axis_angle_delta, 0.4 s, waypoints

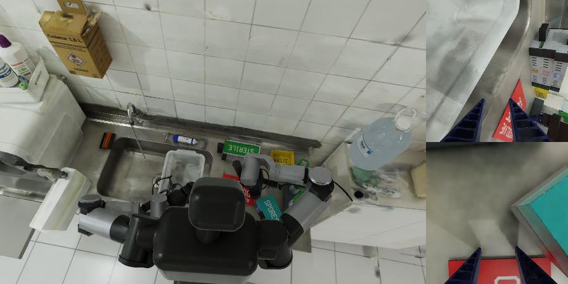R 268 -232 5, -6 -33 -94, -99 17 0, 45. L 287 48 18, 63 -55 -55, 41 -36 84, 34. Camera -109 -14 1239, 47 1 -88, 5 -100 1

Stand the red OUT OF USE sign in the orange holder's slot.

right position: 0.1 0.8 0.0; rotation: 0.32 -0.32 0.89 0.1; gripper: 4.6
left position: 0.0 0.0 0.0; rotation: 0.57 -0.34 0.75 0.1; gripper: 3.2
